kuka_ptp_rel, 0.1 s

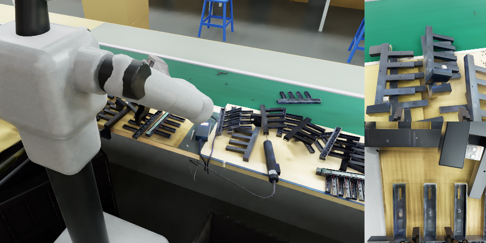R joints 49 19 -72 -77 -6 50 60, 410 5 32, 1 26 -97, 100 -7 -1, 30. L joints 8 25 6 -127 -38 58 21, 465 237 194, 81 -11 -58, -14 -99 -1, 70. Camera -500 -600 836, 73 33 -60, 41 -91 0

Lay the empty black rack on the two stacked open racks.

R: PTP_REL {A1 -0.12, A2 -0.01, A3 -0.01, A4 0.07, A5 -0.02, A6 -0.03, A7 -0.07}
R: GRIP(28.8)
